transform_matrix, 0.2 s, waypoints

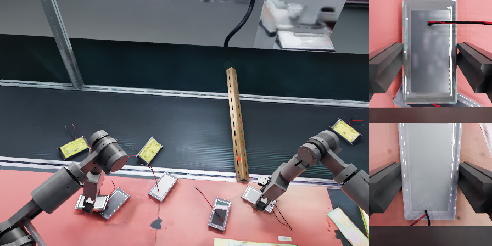R 470 -279 12, 8 16 -98, 89 -46 0, 58. L 408 312 24, -8 24 -97, 99 -6 -10, 58. Camera -18 -23 998, 64 3 -77, 7 -100 2
right matrix: 0.452 0.888 0.084 0.470 0.873 -0.460 0.160 -0.279 0.181 0.001 -0.984 0.012; gripper: 0.058
left matrix: 0.081 0.993 -0.081 0.408 0.969 -0.059 0.241 0.312 0.235 -0.098 -0.967 0.024; gripper: 0.058

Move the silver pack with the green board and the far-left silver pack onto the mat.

right matrix: 0.457 0.886 0.082 0.470 0.872 -0.464 0.157 -0.279 0.177 0.000 -0.984 0.014; gripper: 0.045
left matrix: 0.071 0.995 -0.077 0.408 0.968 -0.050 0.247 0.312 0.242 -0.092 -0.966 0.028; gripper: 0.045
